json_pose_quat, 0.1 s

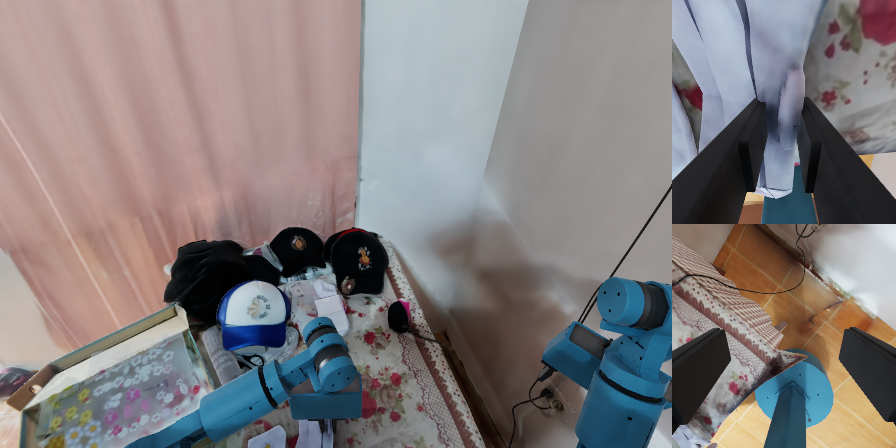R 388 -421 218, 26 0 -97, -66 -73 -17, 72. L 400 25 60, -3 -3 -100, 1 -100 3, 17. Base. Camera 55 -1 803, 84 1 -54, 0 -100 -1
{"right": {"position": [0.388, -0.421, 0.218], "rotation": [0.046, -0.923, 0.363, -0.121], "gripper": 0.072}, "left": {"position": [0.400, 0.025, 0.060], "rotation": [0.013, 1.000, 0.005, -0.015], "gripper": 0.017}, "base": [0.000, 0.000, 0.000]}

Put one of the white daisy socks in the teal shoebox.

{"left": {"position": [0.401, 0.042, 0.110], "rotation": [0.034, 0.999, -0.031, -0.030], "gripper": 0.000}}
